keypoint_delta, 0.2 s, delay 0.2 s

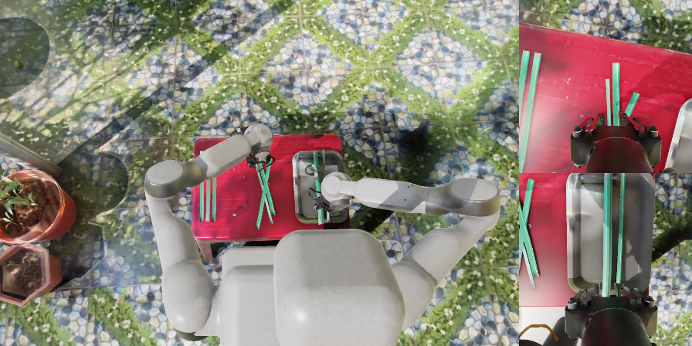R 222 1345 277, 0 100 -1, 100 0 6, 28. L -17 1395 454, 0 100 0, 97 0 24, 23. Camera 1433, -1 96 29, 100 1 0

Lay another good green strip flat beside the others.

R500500500504500500495500500 L510502503505500502496500498
